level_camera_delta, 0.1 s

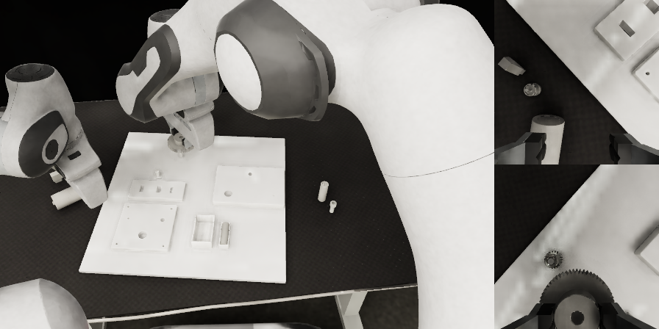R -142 648 700, -3 100 -1, 63 2 -77, 33. L -335 669 567, -1 100 1, 69 2 -73, 49. Camera 726, 0 73 69, 100 0 0

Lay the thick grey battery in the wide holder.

R492515506501502495467 L480501505499509499502
